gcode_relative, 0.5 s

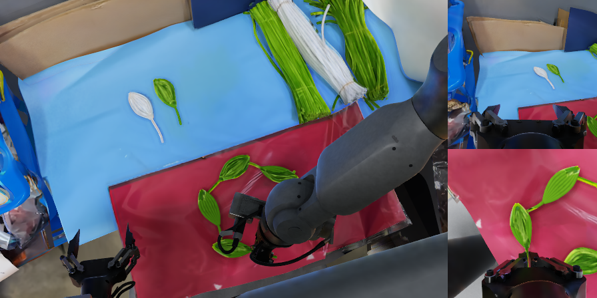R 179 -69 39, -10 19 -98, 83 -52 -19, 3. L 286 194 162, 79 -15 -59, -15 -99 4, 88. Camera 123 14 1188, 23 -7 -97, -28 -96 0

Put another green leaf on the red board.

T1 G91 G1 X0.0 Y0.3 Z7.2 A-0.4 B0.5 C0.0 S14.2
